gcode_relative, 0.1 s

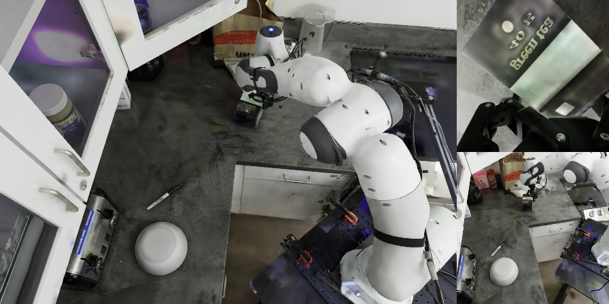R 675 -179 56, -1 3 -100, 94 -34 -2, 87. Camera 151 417 1152, 35 -29 -89, -64 -77 0

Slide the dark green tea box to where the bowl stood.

G91 G1 X2.2 Y20.9 Z-0.2 A0.0 B0.0 C3.1 S87.8
